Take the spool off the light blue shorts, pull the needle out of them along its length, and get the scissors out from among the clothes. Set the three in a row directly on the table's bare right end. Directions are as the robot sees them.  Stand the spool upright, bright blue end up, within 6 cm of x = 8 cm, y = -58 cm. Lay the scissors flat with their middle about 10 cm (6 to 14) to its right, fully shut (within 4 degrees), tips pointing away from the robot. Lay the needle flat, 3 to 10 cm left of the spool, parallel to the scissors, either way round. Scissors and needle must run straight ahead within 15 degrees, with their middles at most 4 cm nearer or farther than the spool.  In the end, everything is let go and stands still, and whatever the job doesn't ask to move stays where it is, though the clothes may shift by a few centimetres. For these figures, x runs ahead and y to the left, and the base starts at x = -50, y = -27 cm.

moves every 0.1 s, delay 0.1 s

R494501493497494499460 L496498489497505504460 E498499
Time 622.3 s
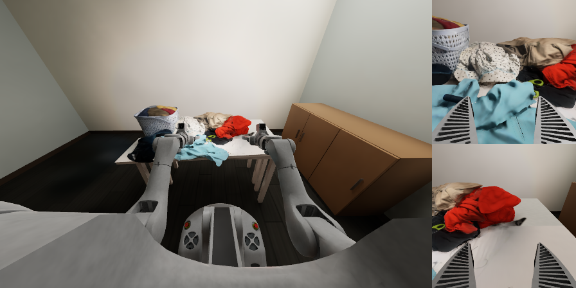C534 R558610442499544590600502500119e549589283 L447611441501544590600496500119e434588285 E500533

R489501486495488498460 L492496477493510507460
R487500482494485497472 L488495470491513509460
R487500481493485496500 L487494469491514510460
R486500480492485495500 L485492469491514511461
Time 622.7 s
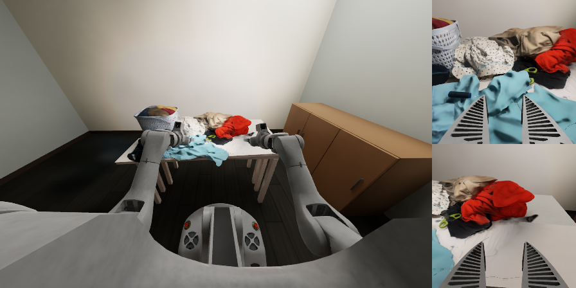C534 R552611436485550585599500517072e557589284 L445610432510553584599505485053e423585285 E500533

R485500479492485494500 L484492469491513511485
R485499479492486494500 L483491470492513510500
R484499479492486494500 L484491470492513510500
R483498479493487493500 L483491470491513511500
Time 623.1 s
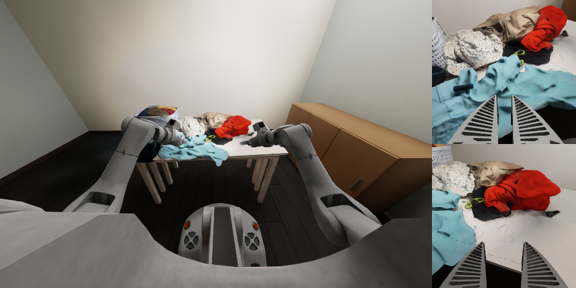C534 R543612426471561573592497539071e570586289 L441608418519565573592514464025e403572286 E500533

R484498479493489493500 L475490471491512513500e448426499
R482498480492489493500 L471487470491512513500e459427497
R481497481492490493500 L471484473493512512500
R484496482493492492500 L480484474493513511500
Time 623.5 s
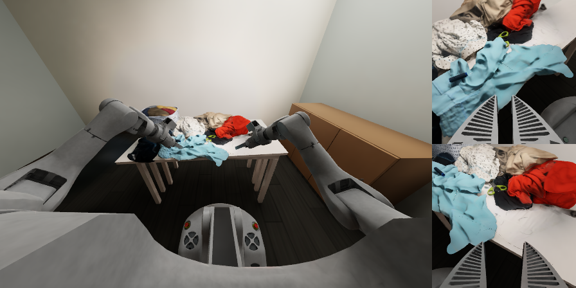C534 R533613417464572560583495555071e579579295 L436607404522578559580520444025e385547285 E500533

R487497480493492489500e543448531 L483485473493513511500
R487496479492492488500e533444533 L482481476494513510500
R488492482493493488500e520444535 L482481477494513510500
R487487489495494489500e508447533 L483480477494513510500
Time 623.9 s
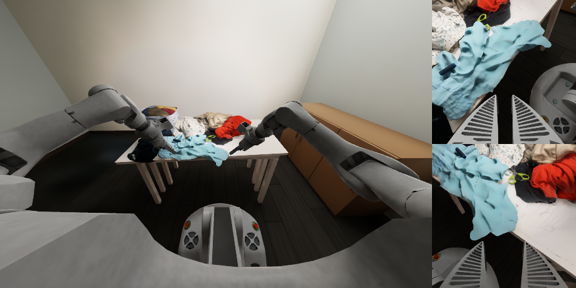C534 R522617406466582546575494566071e589565305 L430606390521588543564521426025e380527283 E500533

R485482496497495491500 L486480477494514509500
R480484494497495492500 L487480477494514509500
R476490488496495491500 L487482476494514510500
R475490488496495491500 L489483475494514509500
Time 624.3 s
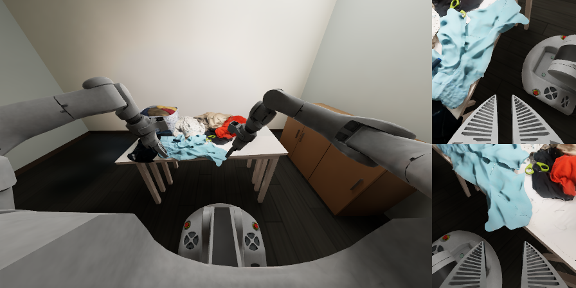C534 R515616399475590536568490573071e588548316 L424602378515595528545518413025e379515283 E500533

R474490488496495491500 L489485474493514509500
R473491488497496490500 L488487473493514509500
R473491488497496490500 L488474481495515509500
R482492494499497494500e478472510 L493472492499511506500e505458496
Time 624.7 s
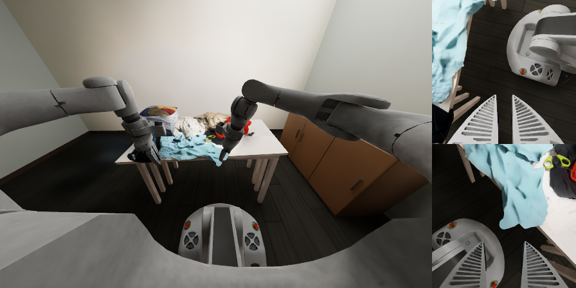C534 R505615391486595527562487577071e576536324 L420603365507599512527510404025e379506283 E500533

R484493496499498495500 L492473491498511506500e507456496
R483495494498499495500 L493472493499511506500
R483498490498498494500 L494473498500509506500
R489498494499498496500e483480503 L498480501501506503500
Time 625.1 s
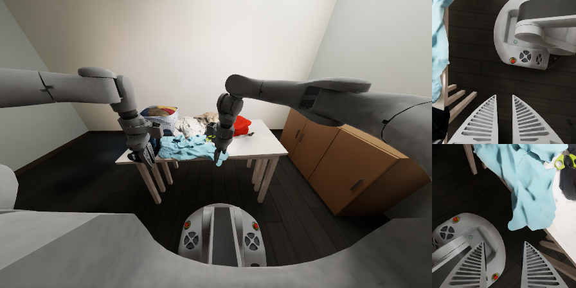C534 R499614388493597524559485579071e566528327 L416599357499600504513504401025e382493282 E500533

R491497495499498497500e487479502 L498488498500505503500
R489493499500499498500 L498494492498505503500
R489496498500499498500 L500494493498504502500
R492500496499499498500 L500494495498504501500
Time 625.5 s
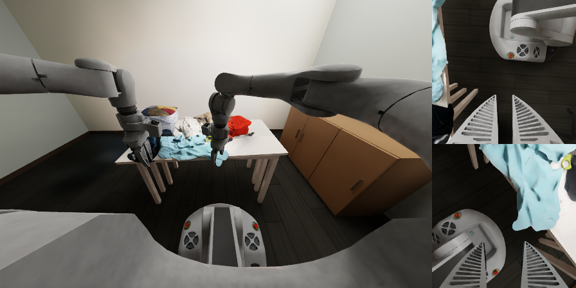C534 R495614386497597522557484581071e560522328 L415595355495600503506503400025e384486282 E500533

R496501495499499497500e489482500 L499496494498504502500
R496500495499499497500e489478500 L499496495499503502500
R489492502 L500497494498503502500e507484500
R492496500500500499500 L500497494498503501500e509483500
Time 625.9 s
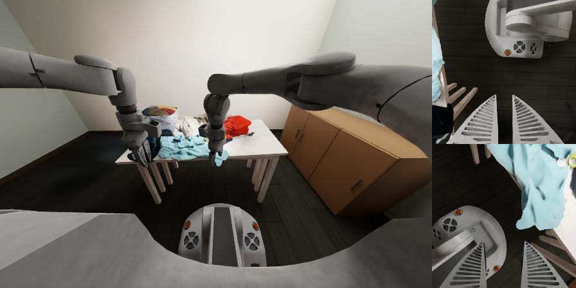C534 R494614384500598520555483582071e555517328 L414595352493600500502500400025e385483282 E500533

R497500499e492491499 L499494503
Re497491500 L500495504
R497496503
R497499500
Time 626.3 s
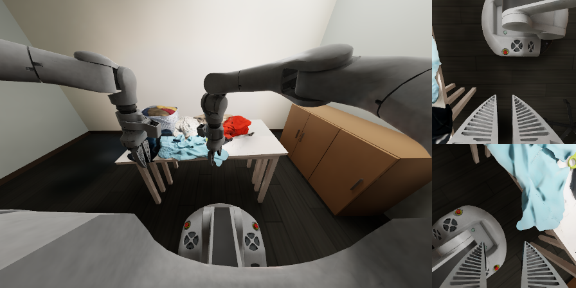C534 R493614384501598520555483581071e553515328 L414593352492600500500500400025e387479282 E500533

R499500501
hold
hold
hold
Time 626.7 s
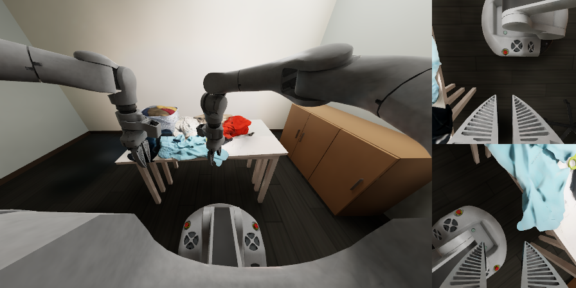C534 R493614384501598520555483582071e553514328 L414593352492600500500500400025e387479282 E500533

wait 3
B505501501
B510502501
B515502500
B519503500
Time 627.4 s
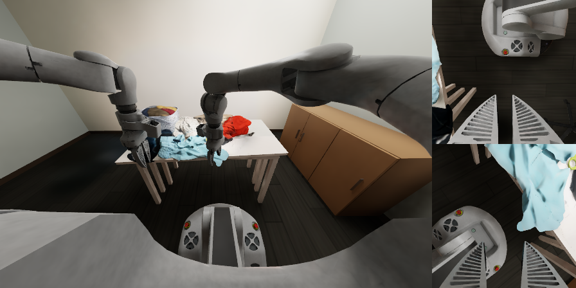C534 R492614384501598520555483582071e553514328 L414593352492600500500500400025e387479282 E500533

B521504500
B521504500
B521505500
B521505500
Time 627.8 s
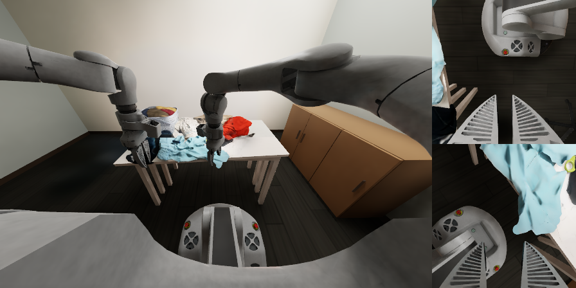C534 R498617384501598520556483581071e558518327 L419597353492600500499500400025e391482283 E500533

B521505500
B522505500
B522505500
B522505500
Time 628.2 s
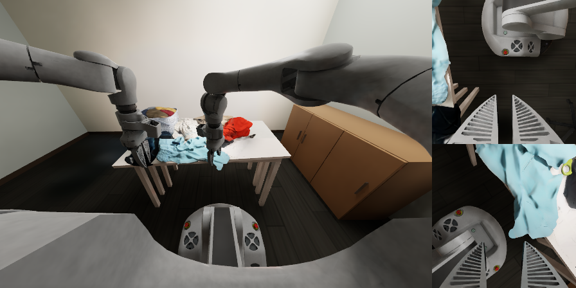C534 R496615387501598520556483581071e556516330 L417595355492600500500500400025e390480285 E500533

B522505500
B521505500
B521504500
B521504500
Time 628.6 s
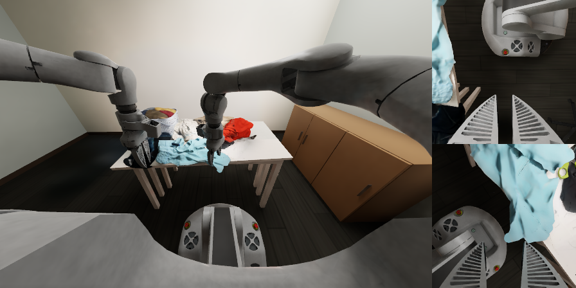C534 R499616384501598520556483581071e559517328 L420596353492600500499500400025e393481283 E500533

B521504500
B522505500
B522505500
B522505500
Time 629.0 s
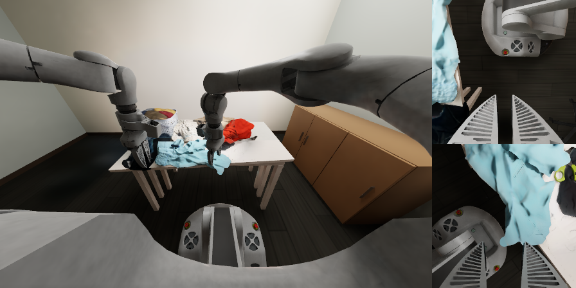C534 R496616386501598520556483581071e556517330 L417596355492600500499500400025e390481285 E500533

B522505500
B522505500
B521505500
B521505500
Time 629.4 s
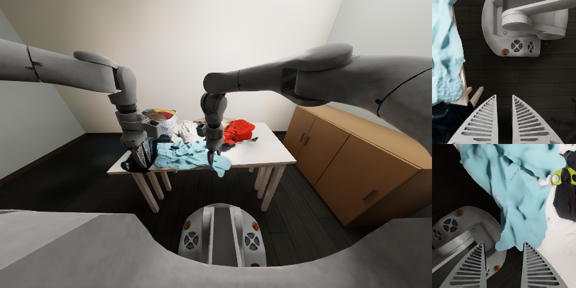C534 R496617385501598520556483581071e556517328 L418596353492600500499500400025e390482283 E500533

B521505500
B521505500
B522505500
B522504500
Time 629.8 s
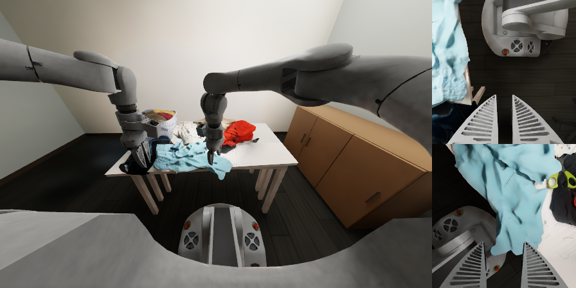C534 R497616382501598520557483580071e556516325 L418595352492600500498500400025e389481283 E500533

B522504500
B522504500
B522505500
B521505500
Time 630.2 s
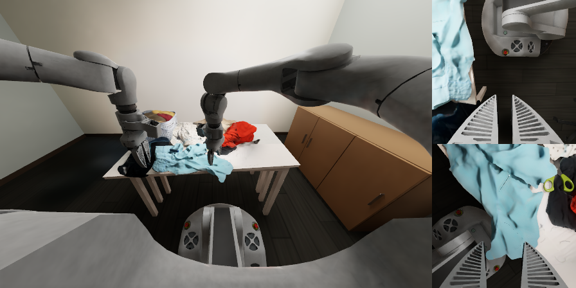C534 R497617384501598520556483581071e557518328 L418597352492600500500500400025e391482282 E500533

B521505500
B521505500
B522505500
B522505500
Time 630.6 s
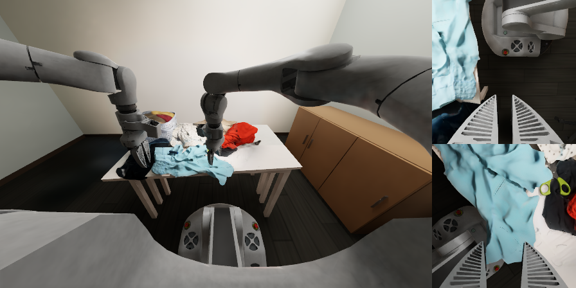C533 R495616384501598520557483581071e555516327 L416595353492600500498500400025e388481283 E500533

B522505500
B522505500
B521505500
B521505500
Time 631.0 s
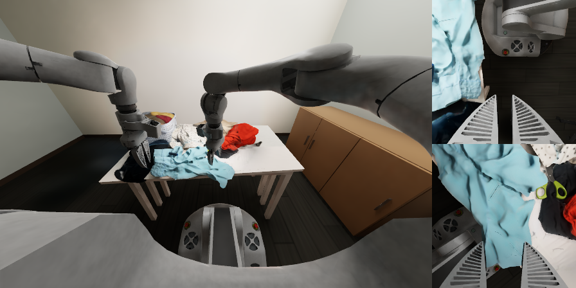C534 R497617383501598520555483582071e558518327 L418597350492600500501500400025e392482280 E500533

B521504500
B522504500
B522504500
B522505500
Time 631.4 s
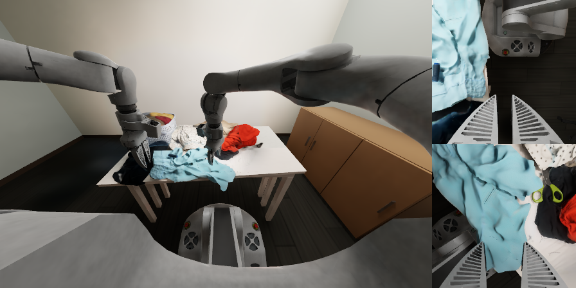C534 R495616384501598520556483581071e555516327 L416595353492600500499500400025e388481283 E500533

B522505500
B521505500
B521505500
B521505500
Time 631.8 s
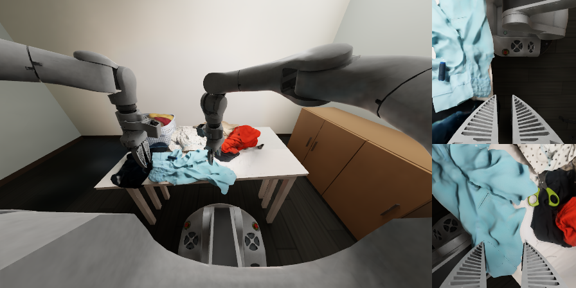C534 R498615383501598520556483581071e557515326 L419594352492600500499500400025e391480282 E500533

B521505500
B522505500
B522505500
B522505500
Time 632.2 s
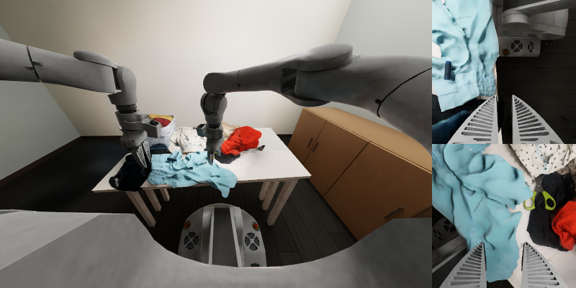C534 R498615383501598520557483580071e557516326 L418595353492600500498500400025e390480283 E500533

B522505500
B522504500
B521504500
B521504500
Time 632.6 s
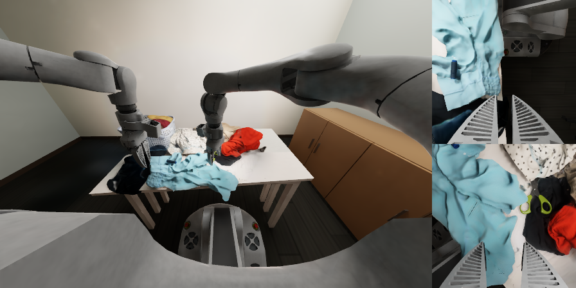C534 R493615385501598520556483581071e553516328 L414595354492600500499500400025e387480284 E500533

B521505500
B521505500
B522505500
B522505500
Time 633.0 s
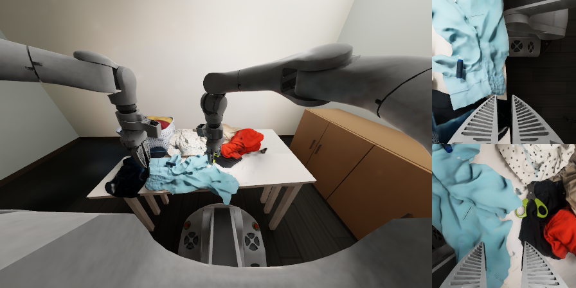C535 R498619383501598520555483581071e558519327 L419599351492600500500500400025e392484281 E500533

B522505500
B522505500
B522505500
B521505500
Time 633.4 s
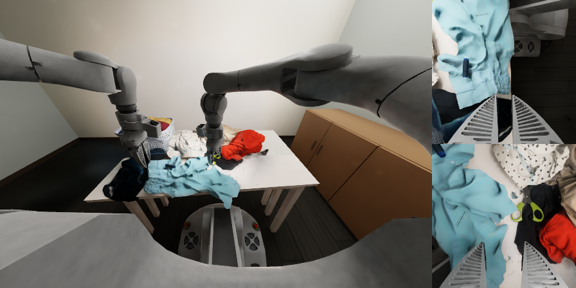C534 R497617384501598520557483581071e557517327 L418596353492600500498500400025e390482283 E500533

B521505500
B521504500
B521504500
B522504500
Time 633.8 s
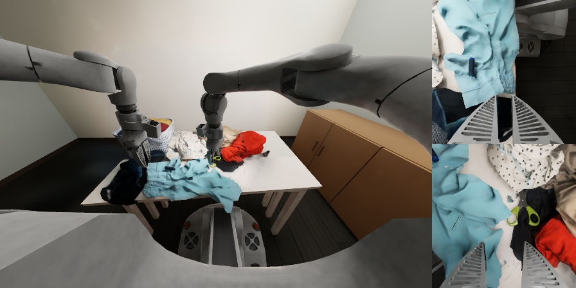C534 R499619379501598520556483581071e559519322 L420598347492600500499500400025e392484278 E500533

B522505500
B522505500
B522505500
B522505500
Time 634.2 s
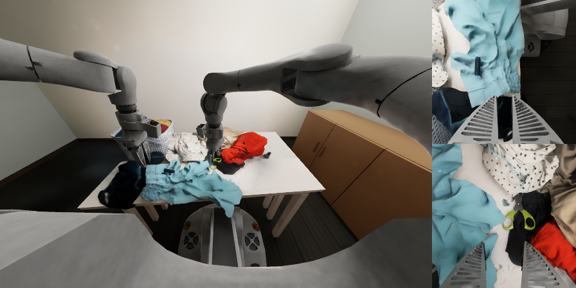C534 R497619385501598520556483581071e557520328 L418599353492600500499500400025e391484284 E500533

B522505500
B521505500
B521505500
B521505500
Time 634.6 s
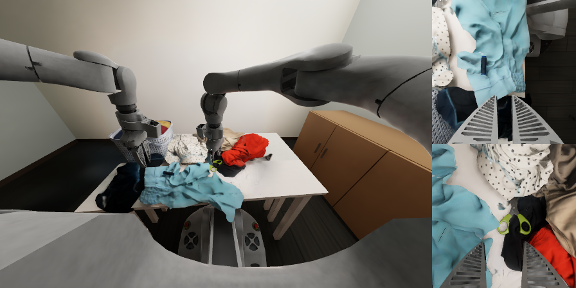C534 R497616385501598520556483581071e557517328 L418596354492600500499500400025e391481284 E500533

B521505500
B522504500
B522504500
B517504500
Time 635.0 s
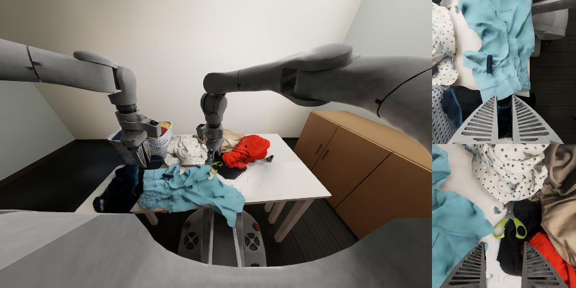C534 R498617386501598520556483581071e558518329 L419597354492600500499500400025e392482284 E500533

B512503500
B507503500
hold
hold
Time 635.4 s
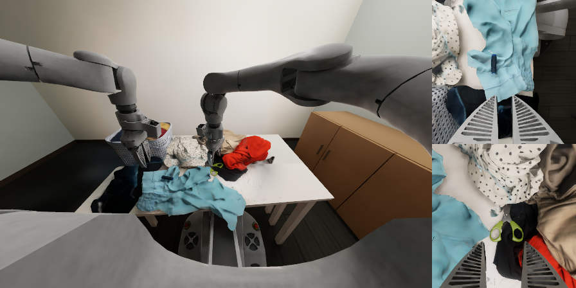C534 R499616385501598520556483581071e558517328 L420596354492600500499500400025e392481284 E500533

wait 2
R501513503499500499489
R503525507498500498489
R504535505497500497500
R504536503497500497500e479513496
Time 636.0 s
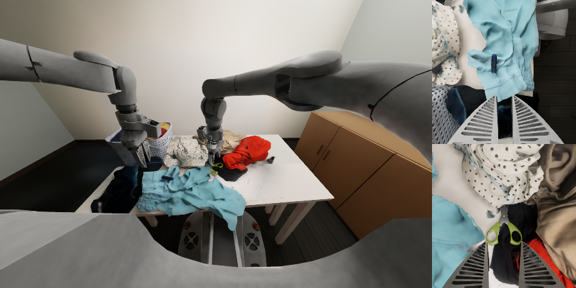C534 R500622388503598520556482581059e555520328 L420596354492600500499500400025e392481284 E500533

R501524499e486503497
R495515505500500499500
R498517505
R499520502499500499500
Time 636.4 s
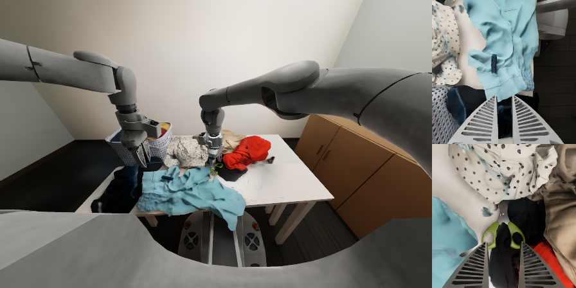C534 R501631390506598517556483581059e549524326 L420596354492600500499500400025e392481284 E500533

R500514500
R499512500
R500512500
R500512499
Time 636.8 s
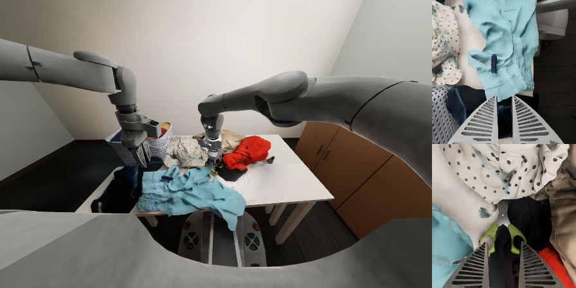C534 R501636391506598517556483581059e546527325 L420596354492600500499500400025e392481284 E500533

R500509499e495501498
R500508500e494501498
R496505501
R499506501
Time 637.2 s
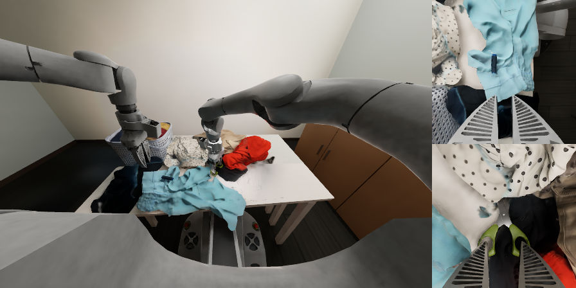C534 R502640391506598516556483581059e546529325 L420596354492600500499500400025e392481284 E500533

R500508500
R500507500
R500505499
R500503498
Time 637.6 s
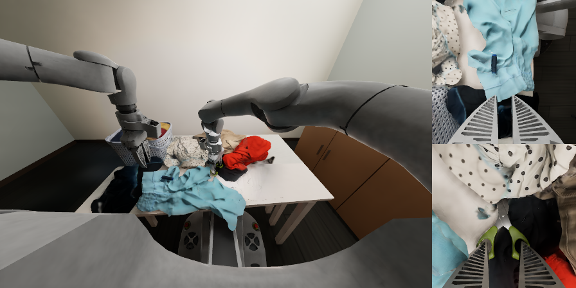C534 R502641391506598517556483581059e545530325 L420596354492600500499500400025e392481284 E500533

R500502499
R500502499
R500502499
R500502499
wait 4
R500500499500500500492
R499501498500500500492
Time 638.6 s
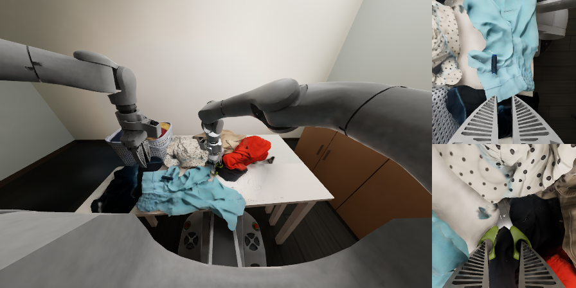C534 R502642391507598517556483581057e545530324 L420596354492600500499500400025e392481284 E500533

R497501496499500500484
R496501495499500500484
R498501496499500500484
R501500497499500500484
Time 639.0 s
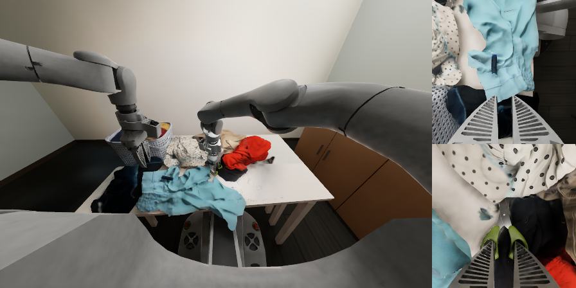C534 R501642391506598516556483581033e544531324 L420596354492600500499500400025e392481284 E500533

R501500497500500500484
R501500499500500499486
R504492497500500500488
R509486493500500500488
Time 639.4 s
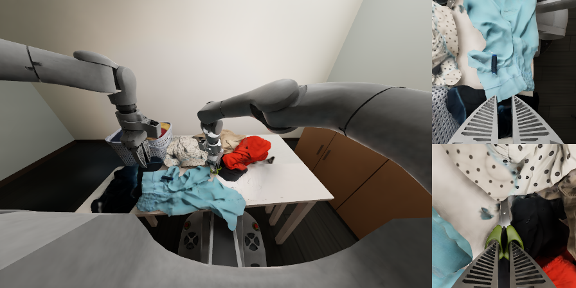C534 R501642390506598516555483581019e546530325 L420596354492600500499500400025e392481284 E500533

R517483489500501500492
R523484486500501500492
R525484484500500500492e536470507
R524482486e533468504
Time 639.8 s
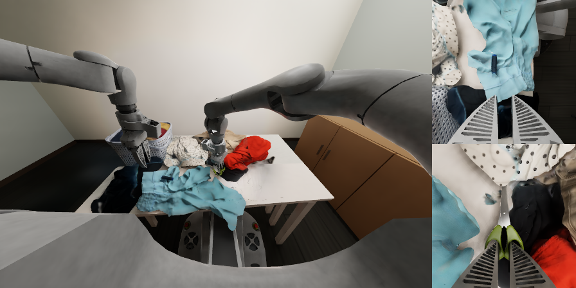C534 R507638383507599515556484581019e557523327 L420596354492600500499500400025e392481284 E500533

R519470493
R518461496
R515459498
R512460499
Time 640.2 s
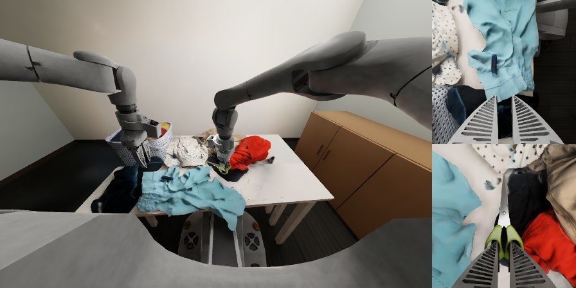C534 R515627379506599516556483581019e568511328 L420596354492600500499500400025e392481284 E500533

R507475500
R502489500e500488498
R499496499e497492499
R498497501
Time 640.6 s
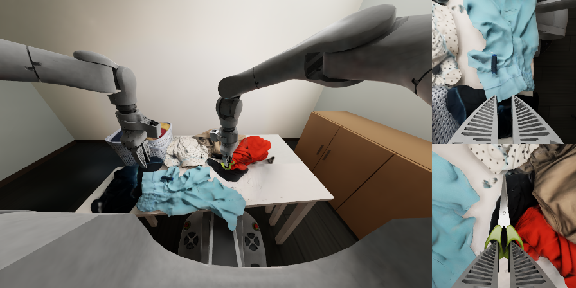C534 R518619378507598516556483581019e571504327 L420596354492600500499500400025e392481284 E500533

R498498500
hold
hold
hold
